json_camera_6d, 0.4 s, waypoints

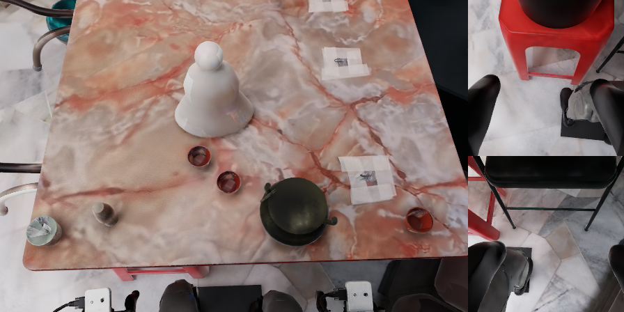R 231 299 799, -3 -29 96, 100 -3 2, 75. L -276 324 837, -11 -25 96, 99 -7 9, 76. Camera 1059, 0 -41 -91
{"right": {"position": [0.231, 0.299, 0.799], "rotation": [-0.023, -0.955, -0.295, 0.999, -0.030, 0.019], "gripper": 0.075}, "left": {"position": [-0.276, 0.324, 0.837], "rotation": [-0.044, -0.966, -0.256, 0.993, -0.070, 0.095], "gripper": 0.076}}

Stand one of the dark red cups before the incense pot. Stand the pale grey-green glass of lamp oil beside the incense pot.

{"right": {"position": [0.234, 0.233, 0.664], "rotation": [-0.140, -0.851, -0.506, 0.973, -0.212, 0.088], "gripper": 0.075}, "left": {"position": [-0.268, 0.302, 0.748], "rotation": [-0.019, -0.943, -0.332, 1.000, -0.021, 0.000], "gripper": 0.076}}
